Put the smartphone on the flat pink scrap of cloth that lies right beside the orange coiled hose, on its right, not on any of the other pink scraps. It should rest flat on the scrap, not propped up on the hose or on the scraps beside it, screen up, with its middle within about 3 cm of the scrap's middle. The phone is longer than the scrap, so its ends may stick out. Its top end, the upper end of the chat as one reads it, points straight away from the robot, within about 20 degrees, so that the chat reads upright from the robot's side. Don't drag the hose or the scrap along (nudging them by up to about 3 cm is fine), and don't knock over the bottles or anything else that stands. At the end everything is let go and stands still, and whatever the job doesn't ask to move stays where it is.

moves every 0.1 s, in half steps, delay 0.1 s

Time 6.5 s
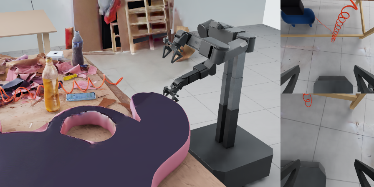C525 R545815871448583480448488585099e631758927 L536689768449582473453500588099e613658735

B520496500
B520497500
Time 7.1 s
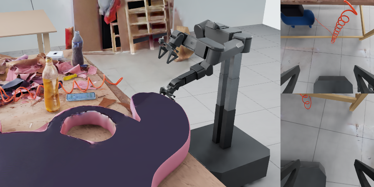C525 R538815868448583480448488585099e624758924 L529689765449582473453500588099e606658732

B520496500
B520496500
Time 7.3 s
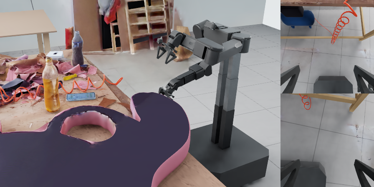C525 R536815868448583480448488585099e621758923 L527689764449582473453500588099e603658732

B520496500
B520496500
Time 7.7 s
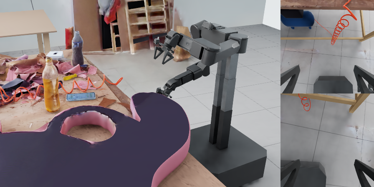C525 R531815866448583480448488585099e617758922 L522689762449582473453500588099e599658730

B520497500
B520497500
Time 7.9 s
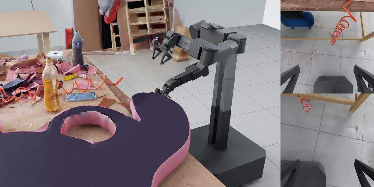C525 R529815865448583480448488585099e614758921 L520689762449582473453500588099e596658729

B520497500
B520496500
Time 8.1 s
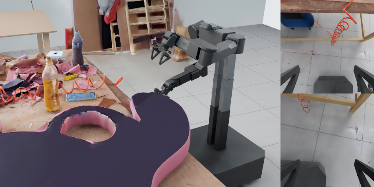C525 R526815864448583480448488585099e612758920 L517689760449582473453500588099e593658728

B520496500
B520496500
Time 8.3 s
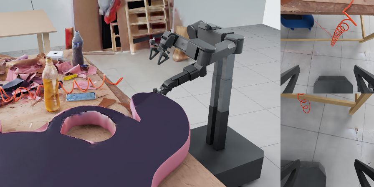C525 R524815863448583480448488585099e610758919 L515689760449582473453500588099e592658727

B520496500
B520496500
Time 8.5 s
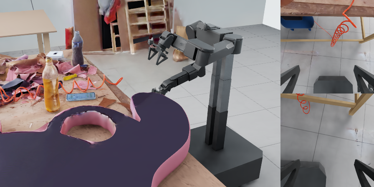C525 R522815862448583480448488585099e607758918 L513689759449582473453500588099e589658726

B520496500
B520496500
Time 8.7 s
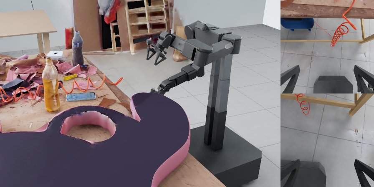C525 R519815862448583480448488585099e605758917 L511689758449582473453500588099e587658725

B520497500
B520497500
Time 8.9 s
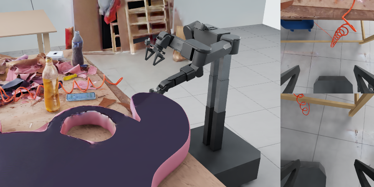C525 R517815861448583480448488585099e603758917 L508689757449582473453500588099e585658725

B520497500
B520496500
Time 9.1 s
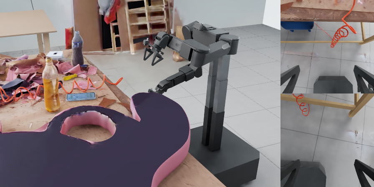C525 R515815860448583480448488585099e600758916 L506689756449582473453500588099e582658724

B520496500
B520496500
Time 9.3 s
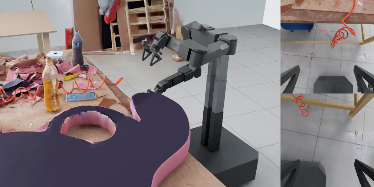C525 R513815859448583480448488585099e598758915 L504689755449582473453500588099e580658723

B520496500
B520496500
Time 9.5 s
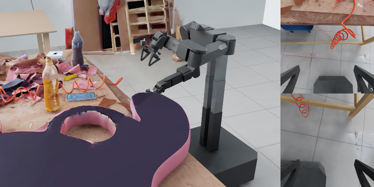C525 R510815858448583480448488585099e596758914 L501689755449582473453500588099e578658722

B520496500
B520496500
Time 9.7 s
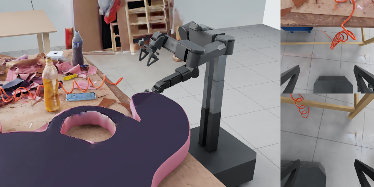C525 R508815857448583480448488585099e593758913 L499689754449582473453500588099e575658721

B520497500
B520497500
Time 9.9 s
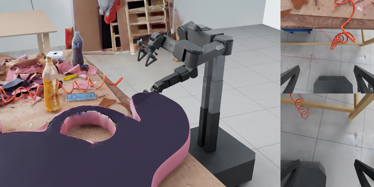C525 R505815856448583480448488585099e591758912 L497689753449582473453500588099e573658720

B520497500
B520496500
